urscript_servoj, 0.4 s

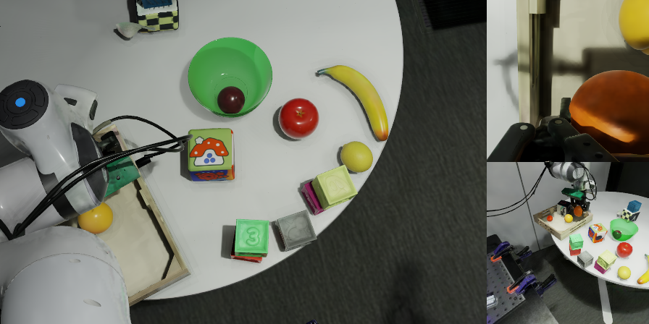R joints 21 53 -15 -86 17 137 -5, 698 110 57, 0 -1 -100, -9 100 -1, 68. Camera 348 -27 1070, 24 -11 -96, -42 -91 0
servoj([0.3711, 0.9241, -0.2570, -1.4954, 0.2995, 2.3960, -0.0943])
rq_move(58)

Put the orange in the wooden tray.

servoj([0.3606, 1.0136, -0.2500, -1.4034, 0.3158, 2.3867, -0.0685])
rq_move(173)
